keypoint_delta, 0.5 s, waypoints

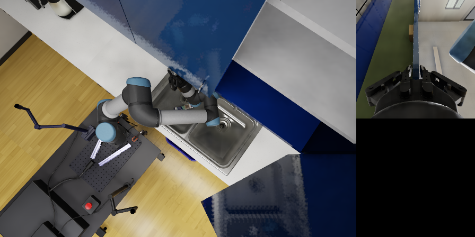R -27 913 410, -46 -81 36, -61 -1 -79, 26. Camera 1480, 0 98 17, 100 0 0

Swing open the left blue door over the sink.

R499491500495501497500501504
